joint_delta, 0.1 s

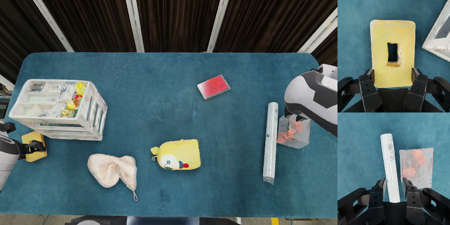R joints -9 0 -14 -140 0 140 -51, 442 -438 163, 0 0 -100, -30 -96 0, 31. L joints 32 9 5 -157 -35 167 0, 295 500 28, 11 -7 -99, 43 -89 11, 59. Camera 180 -31 841, 35 2 -94, 5 -100 -1

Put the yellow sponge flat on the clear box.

R471549476518521528386541 L500500500500500500500460
